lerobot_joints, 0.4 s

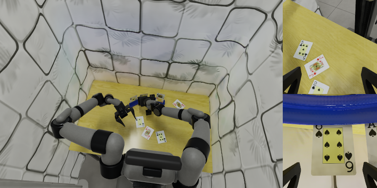R joints -59 16 -93 -80 -90 5 -37, 522 56 108, 73 25 -63, -32 95 1, 79. L joints -51 67 -69 -100 24 -50 -81, 272 132 228, -54 -58 -60, -59 78 -22, 77. Camera -83 43 1210, 49 3 -87, 11 -99 3
{"right_j1.pos": -59.3, "right_j2.pos": 16.5, "right_j3.pos": -92.7, "right_j4.pos": -79.7, "right_j5.pos": -89.7, "right_j6.pos": 5.2, "right_j7.pos": -37.4, "right_grip.pos": 88, "left_j1.pos": -51.2, "left_j2.pos": 67.1, "left_j3.pos": -68.6, "left_j4.pos": -99.7, "left_j5.pos": 23.9, "left_j6.pos": -49.6, "left_j7.pos": -81.4, "left_grip.pos": 86}

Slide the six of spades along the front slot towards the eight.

{"right_j1.pos": -58.5, "right_j2.pos": 14.4, "right_j3.pos": -91.5, "right_j4.pos": -76.3, "right_j5.pos": -90.0, "right_j6.pos": 3.9, "right_j7.pos": -36.0, "right_grip.pos": 90, "left_j1.pos": -51.2, "left_j2.pos": 67.1, "left_j3.pos": -68.6, "left_j4.pos": -99.7, "left_j5.pos": 23.9, "left_j6.pos": -49.6, "left_j7.pos": -81.4, "left_grip.pos": 87}
